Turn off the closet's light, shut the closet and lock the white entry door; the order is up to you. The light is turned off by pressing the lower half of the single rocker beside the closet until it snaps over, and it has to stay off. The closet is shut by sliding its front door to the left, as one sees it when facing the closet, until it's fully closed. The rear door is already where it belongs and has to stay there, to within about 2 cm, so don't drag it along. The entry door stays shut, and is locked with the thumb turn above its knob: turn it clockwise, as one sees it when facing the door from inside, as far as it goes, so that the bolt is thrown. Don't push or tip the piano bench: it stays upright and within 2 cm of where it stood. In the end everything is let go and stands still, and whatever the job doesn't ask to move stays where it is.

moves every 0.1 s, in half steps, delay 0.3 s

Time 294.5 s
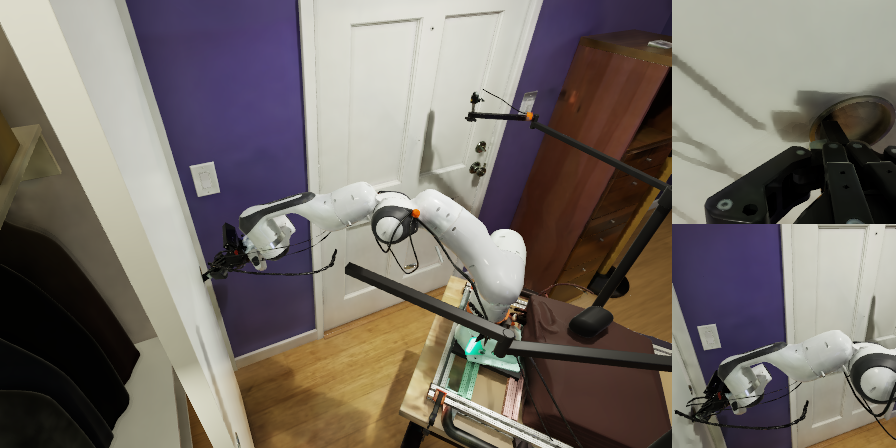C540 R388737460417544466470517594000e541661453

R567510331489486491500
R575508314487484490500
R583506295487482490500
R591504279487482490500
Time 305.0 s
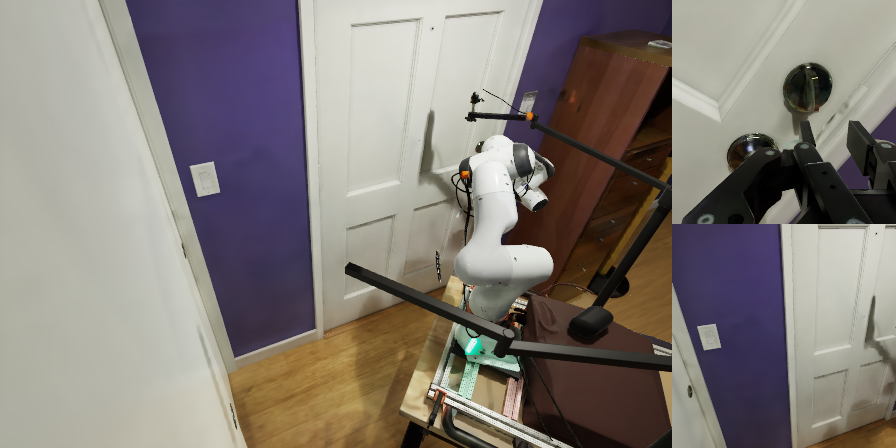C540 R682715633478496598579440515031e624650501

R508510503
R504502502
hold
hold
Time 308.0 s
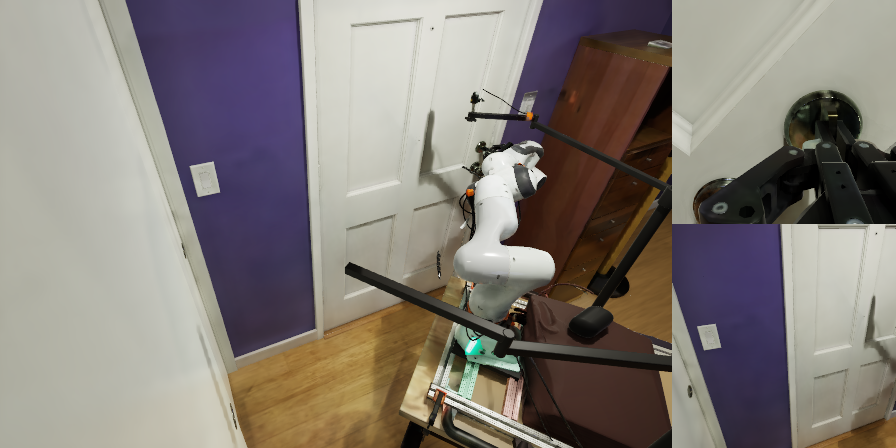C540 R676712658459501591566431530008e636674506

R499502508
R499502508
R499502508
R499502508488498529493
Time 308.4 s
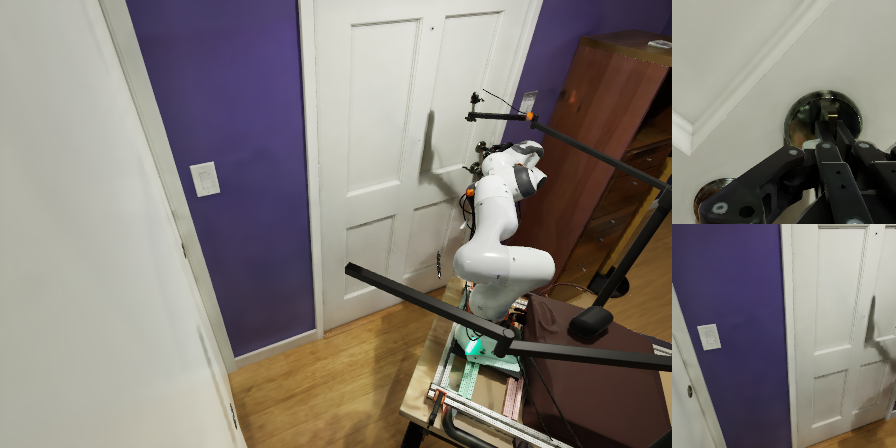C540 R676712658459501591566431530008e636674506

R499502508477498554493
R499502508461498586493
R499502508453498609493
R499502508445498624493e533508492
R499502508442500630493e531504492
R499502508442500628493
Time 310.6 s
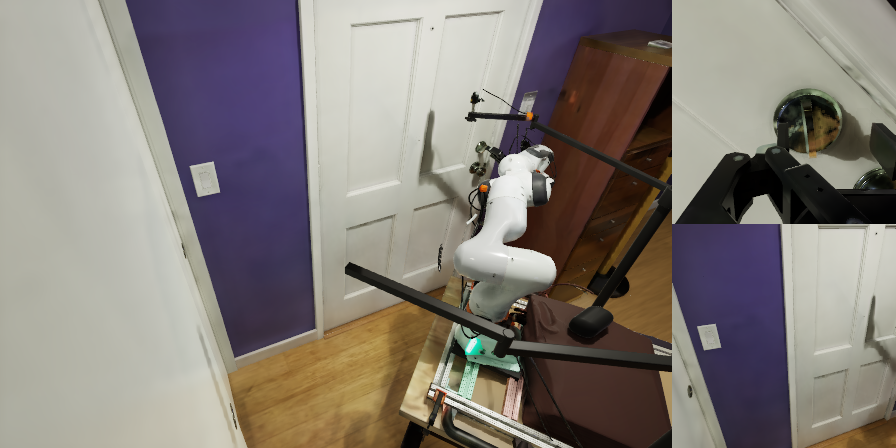C540 R684715651454496589559574534070e647675503

R480508467503492504500e507474493
R470500484504494502500
R467494490504494502500
R473494491
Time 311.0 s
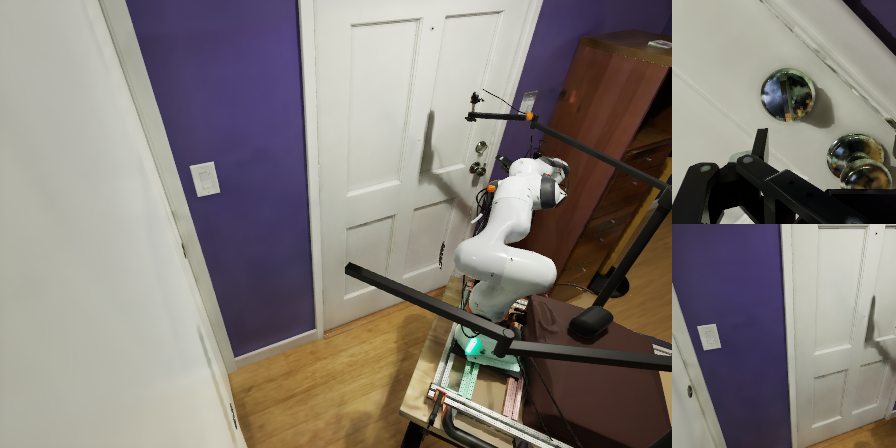C540 R691720641452492587555574537088e651675500

R477496489
R483498488
R489502489
R495506491
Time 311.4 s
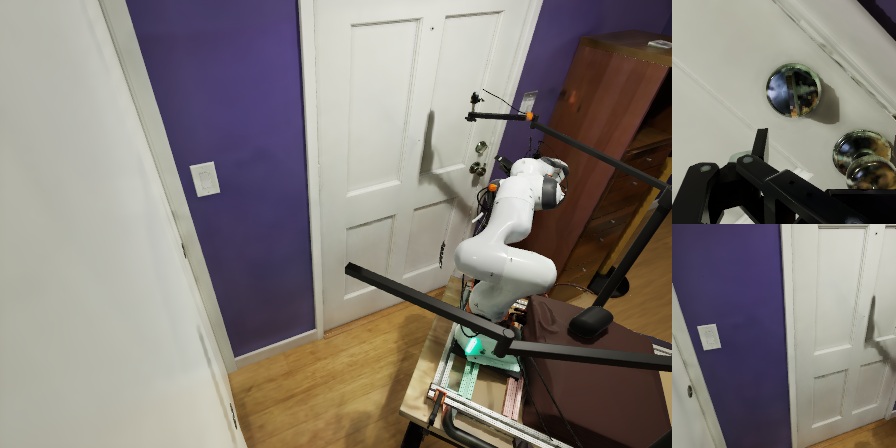C540 R688719641450491586555574539088e652674500

R499506494
R500504498
hold
hold
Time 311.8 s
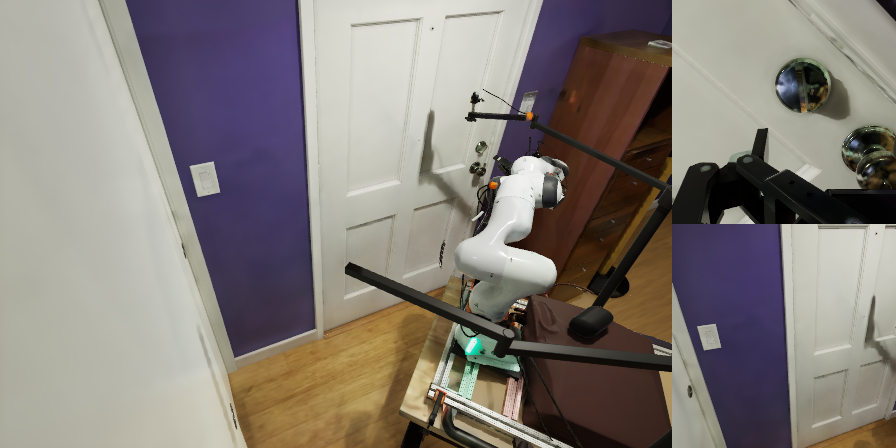C540 R686719640450490586554574540088e651672500

hold
hold
hold
hold
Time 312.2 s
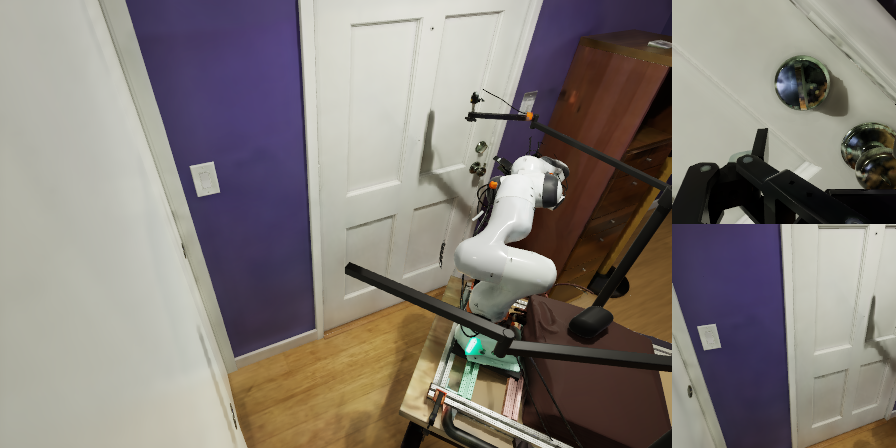C540 R686719640450490586554574540088e651672500

hold
hold
hold
hold
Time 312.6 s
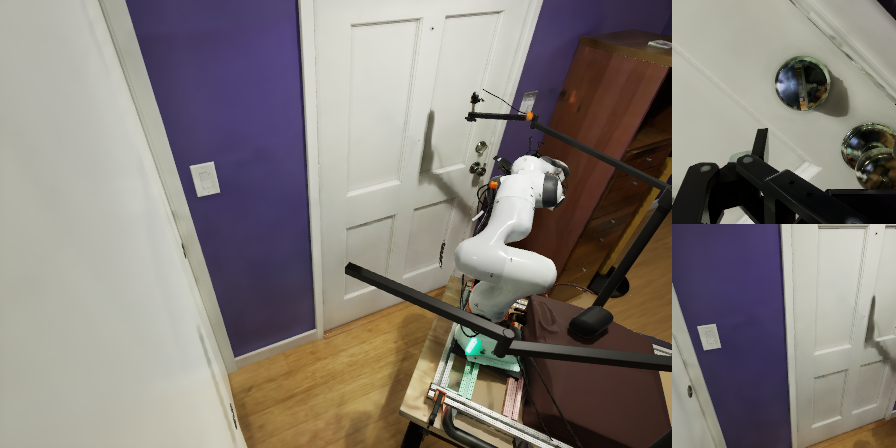C540 R686719640450490586554574540088e651671500

hold
hold
hold
hold
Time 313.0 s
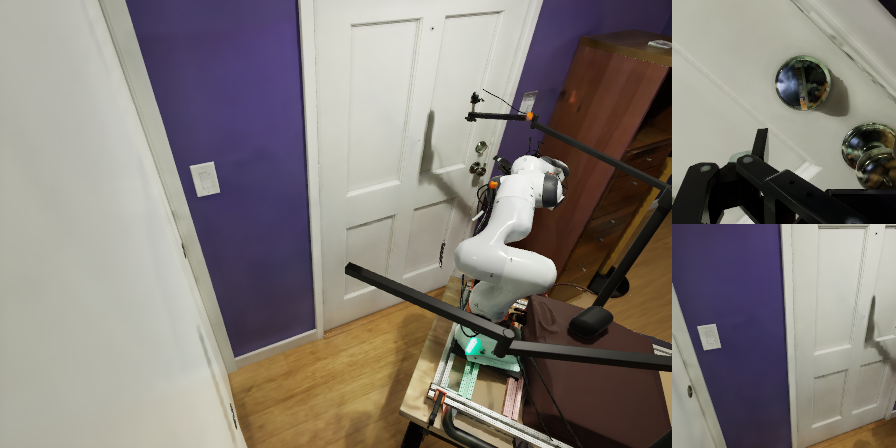C540 R686719640449490586554574540088e651671500

hold
hold
hold
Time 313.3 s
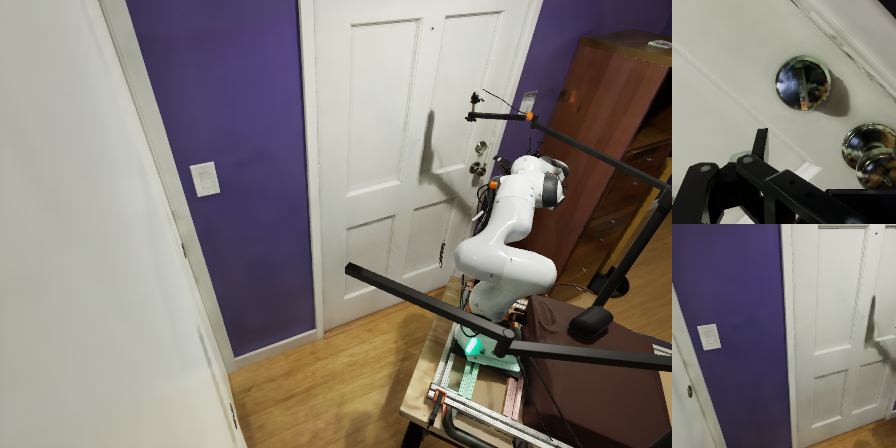C540 R686719640449490586554574540088e651671500

R502504502
R502504502
done
